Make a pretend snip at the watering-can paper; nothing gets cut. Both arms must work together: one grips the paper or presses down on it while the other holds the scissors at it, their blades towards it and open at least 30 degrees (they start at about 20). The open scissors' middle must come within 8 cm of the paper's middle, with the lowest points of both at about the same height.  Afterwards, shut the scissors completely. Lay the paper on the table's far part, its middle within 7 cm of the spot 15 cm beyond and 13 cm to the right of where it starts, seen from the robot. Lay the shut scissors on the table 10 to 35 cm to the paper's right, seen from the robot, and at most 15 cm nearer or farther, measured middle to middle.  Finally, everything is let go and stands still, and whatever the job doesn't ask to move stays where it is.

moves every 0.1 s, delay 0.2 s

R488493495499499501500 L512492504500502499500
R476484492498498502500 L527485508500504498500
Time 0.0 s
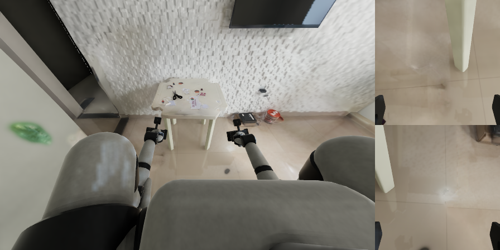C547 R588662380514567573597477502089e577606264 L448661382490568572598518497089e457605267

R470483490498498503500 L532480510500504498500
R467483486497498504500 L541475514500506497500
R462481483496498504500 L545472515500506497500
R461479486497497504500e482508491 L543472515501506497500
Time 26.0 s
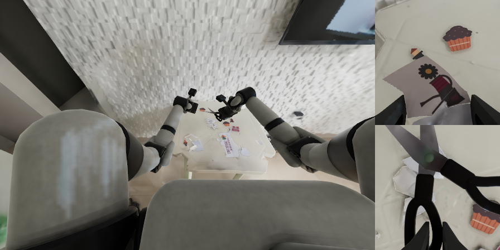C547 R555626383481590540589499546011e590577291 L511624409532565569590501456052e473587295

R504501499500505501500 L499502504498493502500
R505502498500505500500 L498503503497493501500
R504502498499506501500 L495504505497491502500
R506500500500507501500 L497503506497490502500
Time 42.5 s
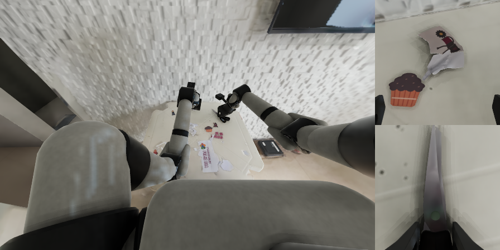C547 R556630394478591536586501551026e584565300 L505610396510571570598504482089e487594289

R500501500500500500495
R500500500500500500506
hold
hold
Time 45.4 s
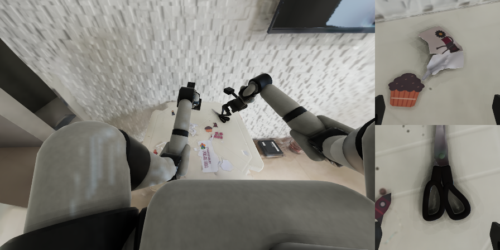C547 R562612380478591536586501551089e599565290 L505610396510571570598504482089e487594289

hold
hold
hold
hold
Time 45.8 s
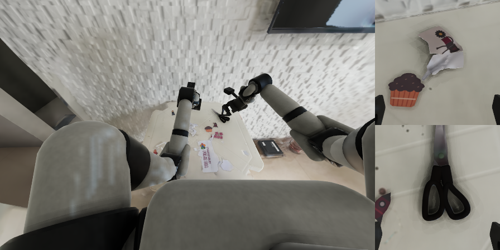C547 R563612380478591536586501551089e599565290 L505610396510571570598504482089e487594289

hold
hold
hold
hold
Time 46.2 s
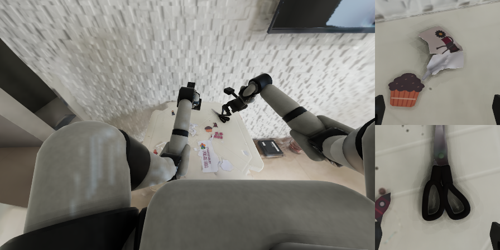C547 R563612380478591536586501551089e599565290 L505610396510571570598504482089e487594289

done
